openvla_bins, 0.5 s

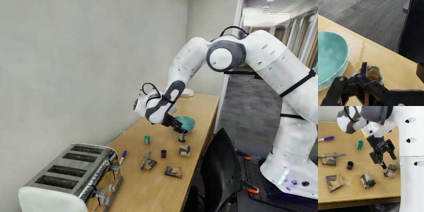R 154 137 1021, 81 42 41, 23 42 -88, 80. Camera 607, 2 -93 -37

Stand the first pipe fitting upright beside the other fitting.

124 141 87 129 163 159 231
